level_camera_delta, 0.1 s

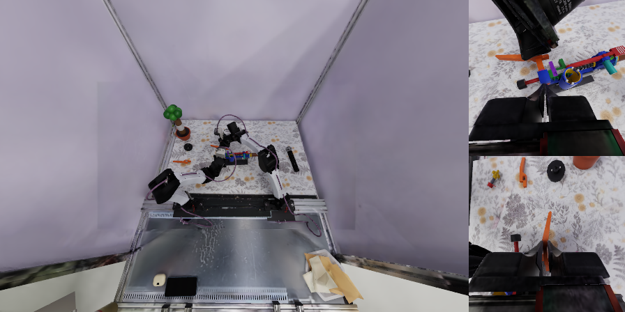R -108 862 581, -83 55 2, 8 8 99, 13. L -79 864 484, 21 34 92, 98 -1 -21, 0. Camera 972, 0 87 50, 100 0 0

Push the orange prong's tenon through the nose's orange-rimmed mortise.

R499500495501499500487 L501501501500501500500
